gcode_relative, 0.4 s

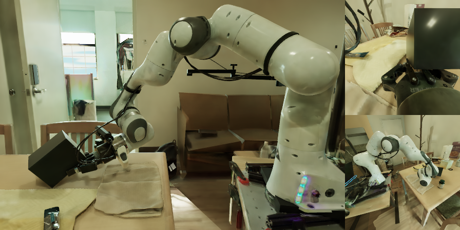R 733 -79 49, 72 62 -31, 66 -76 0, 20. Camera 249 616 434, 15 -96 -22, -99 -16 2

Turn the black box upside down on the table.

G91 G1 X-19.6 Y-17.1 Z-9.3 A-4.0 B4.5 C-0.2 S34.6
